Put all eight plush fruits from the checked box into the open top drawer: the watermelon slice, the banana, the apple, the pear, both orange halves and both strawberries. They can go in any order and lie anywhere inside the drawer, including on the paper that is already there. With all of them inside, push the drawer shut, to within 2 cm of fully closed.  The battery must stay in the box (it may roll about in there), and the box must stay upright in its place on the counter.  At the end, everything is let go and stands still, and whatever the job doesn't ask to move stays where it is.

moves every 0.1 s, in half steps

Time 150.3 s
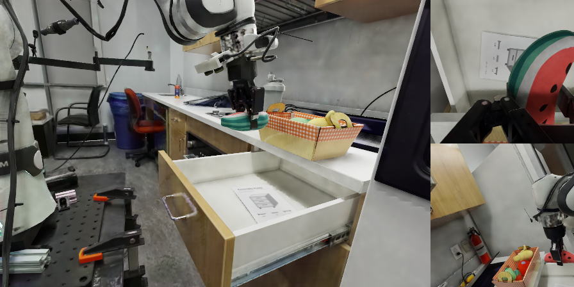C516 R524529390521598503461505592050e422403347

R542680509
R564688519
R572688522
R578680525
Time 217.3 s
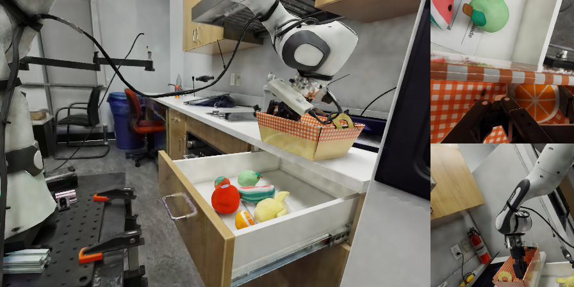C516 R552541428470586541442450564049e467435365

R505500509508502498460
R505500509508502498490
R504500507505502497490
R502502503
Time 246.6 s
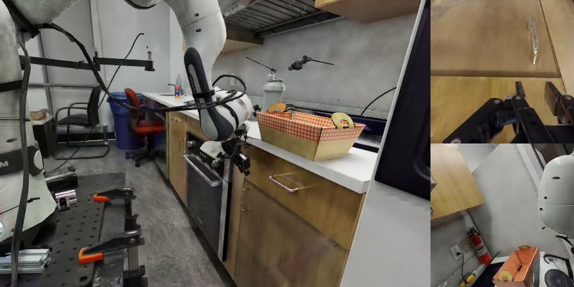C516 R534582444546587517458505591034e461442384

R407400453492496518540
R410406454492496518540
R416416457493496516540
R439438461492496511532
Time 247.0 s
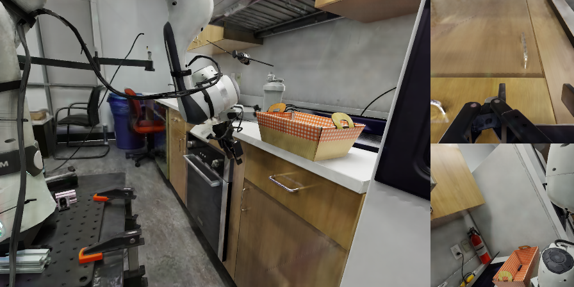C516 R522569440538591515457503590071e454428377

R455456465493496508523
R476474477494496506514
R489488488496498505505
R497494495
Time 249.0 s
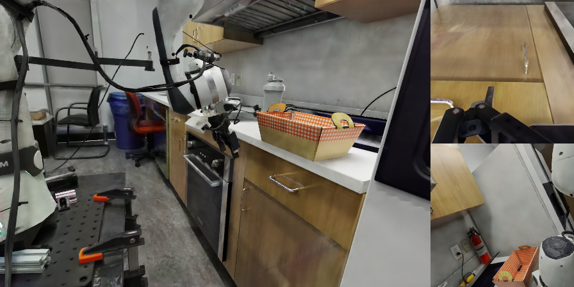C516 R518565436535593513456504590089e451422371

hold
hold
hold
hold
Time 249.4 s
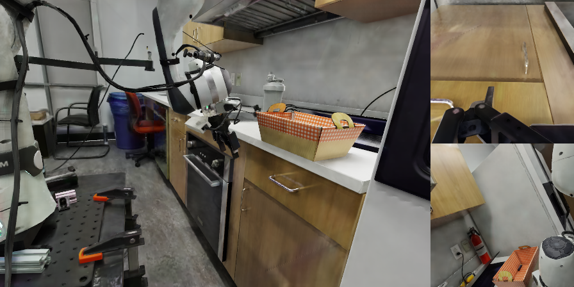C516 R518565436535593513456504590089e451422371

done
